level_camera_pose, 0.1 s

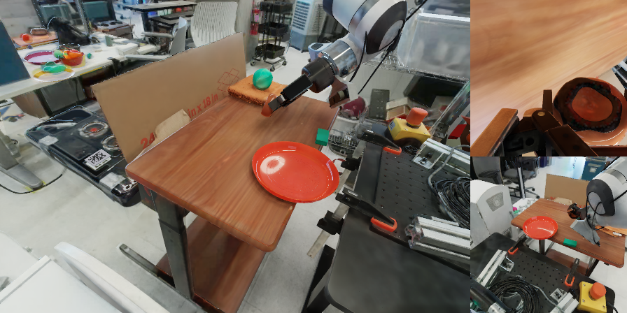R 111 279 535, -78 55 -28, -12 -58 -80, 60. Camera 347, 4 64 76, 100 -6 0
R528570384422555472488442420060

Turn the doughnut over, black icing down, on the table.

R523572381424556467524477406020
